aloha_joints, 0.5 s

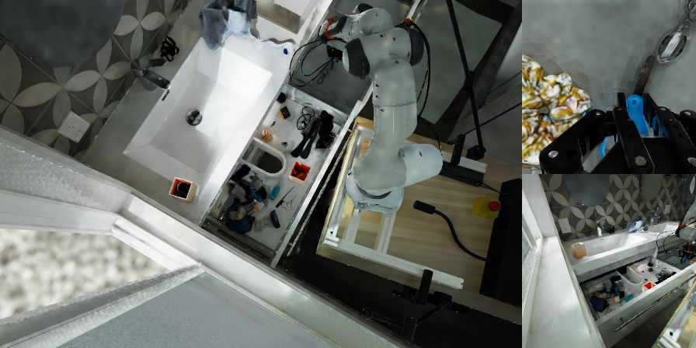R joints -59 57 -8 -97 33 152 -21, 258 -580 -244, 13 5 -99, 94 33 13, 24. Camera 303 345 1194, 7 -20 -98, -94 -33 0
[-1.023, 0.991, -0.140, -1.700, 0.568, 2.646, -0.363, 0.28]

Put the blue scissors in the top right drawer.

[-1.047, 1.025, -0.114, -1.661, 0.579, 2.656, -0.391, 0.01]
